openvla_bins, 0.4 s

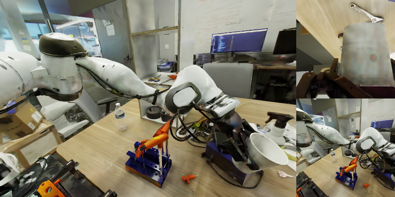R 322 179 356, 54 82 -19, 72 -34 60, 75. Camera 553, -8 -91 -42

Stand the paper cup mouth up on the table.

104 100 146 132 113 127 234
